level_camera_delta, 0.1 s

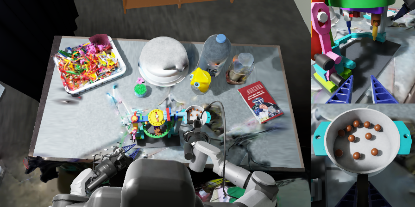R 235 1247 395, 8 72 69, 100 -2 -9, 16. L -76 1249 301, 73 21 65, 67 0 -74, 29. Camera 1326, 2 91 40, 100 -2 0

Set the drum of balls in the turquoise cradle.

R508497464500494501484 L500500500500500500501
